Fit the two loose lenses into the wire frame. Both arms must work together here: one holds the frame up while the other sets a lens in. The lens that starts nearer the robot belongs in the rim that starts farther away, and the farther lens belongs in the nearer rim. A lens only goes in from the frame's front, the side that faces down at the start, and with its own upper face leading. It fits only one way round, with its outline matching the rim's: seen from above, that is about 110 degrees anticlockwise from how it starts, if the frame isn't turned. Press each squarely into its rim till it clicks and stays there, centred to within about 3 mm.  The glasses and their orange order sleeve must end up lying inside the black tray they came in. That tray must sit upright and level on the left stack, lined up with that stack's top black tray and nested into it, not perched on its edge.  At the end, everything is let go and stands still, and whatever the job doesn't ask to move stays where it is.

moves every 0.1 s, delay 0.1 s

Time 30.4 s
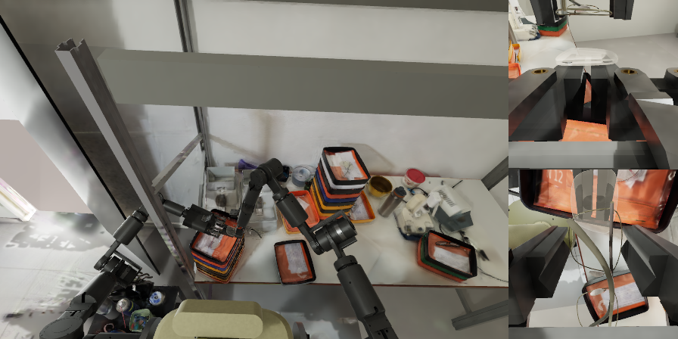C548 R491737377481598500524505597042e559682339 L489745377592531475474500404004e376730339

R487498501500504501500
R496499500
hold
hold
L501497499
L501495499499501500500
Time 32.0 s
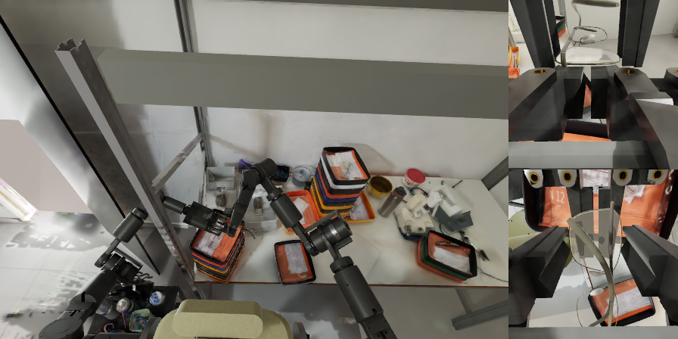C548 R488736378480598501527505596042e555680337 L490739377591532474473499404004e376728341

L501498500
hold
L499502500
L498506500
L498510500
L497513500
L497512500
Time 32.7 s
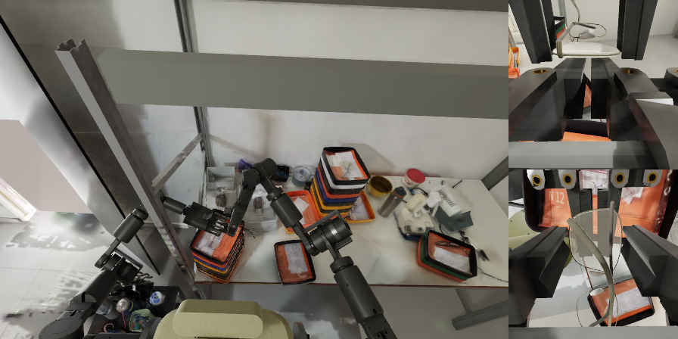C548 R488736378480598501527505596042e555680337 L490742377591531474473499404004e376728340

L497510500
L498505500
hold
hold
hold
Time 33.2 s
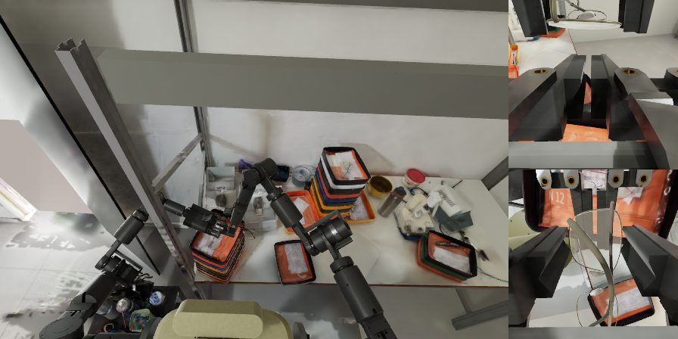C548 R488736378480598501527505596042e557680338 L489744377591531474473499404004e376730340

R508487499500498500500
R515475498500497499500
R538485496501488499500
R557501492502478498500
R567519493501475497500
R563526493501474498500
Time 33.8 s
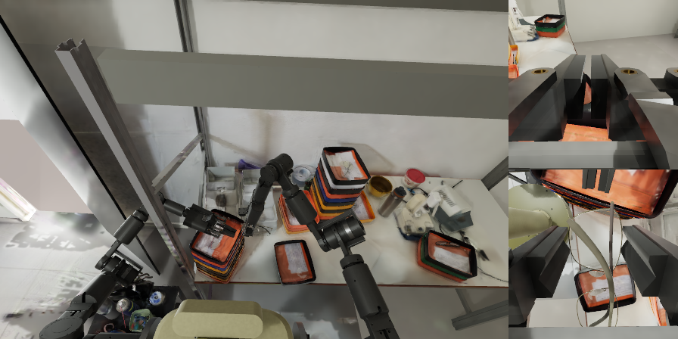C548 R508733374482598498499502600042e571686342 L489744377591531474473499404004e376730340

R552543496502475498500
R540557499503475499500
R535563499502475499500
R535564499502476499500
R534564499503476499500
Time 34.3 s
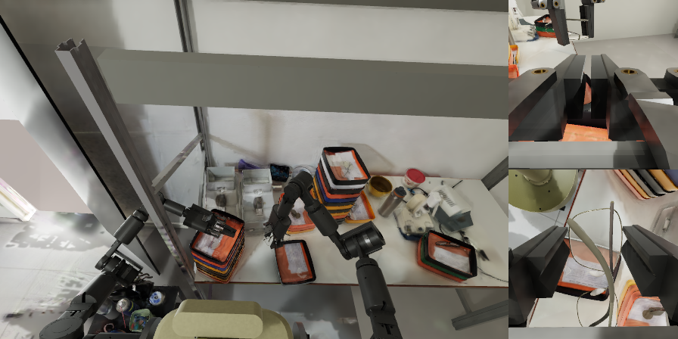C548 R532764373487599496448497585042e595707341 L489744377591531474473499404004e376730340

R534564499503475499500
R533563499503475499500
R534563500502476499500
R534563500502476498500
R533562499503476498500
